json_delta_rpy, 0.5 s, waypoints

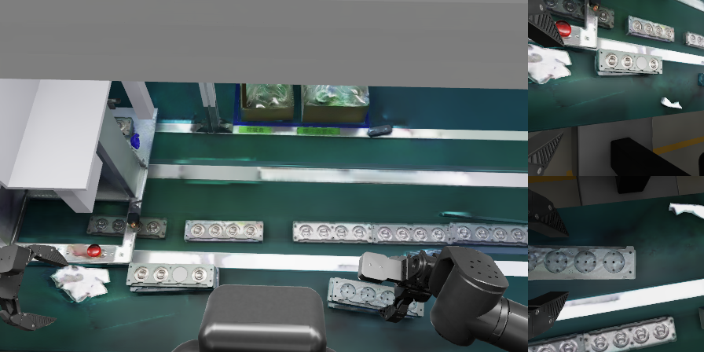R 227 -271 112, 1 15 -99, 99 -13 -1, 77. L 190 422 169, 0 -50 -87, -100 0 0, 108. Camera -7 -16 1155, 45 2 -90, 4 -100 -1

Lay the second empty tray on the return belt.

{"right": {"position": {"x": -1.0, "y": 29.4, "z": -25.0}, "rotation": {"roll": 6.0, "pitch": -1.0, "yaw": -0.3}}, "left": {"position": {"x": -0.1, "y": -0.1, "z": -0.1}}}
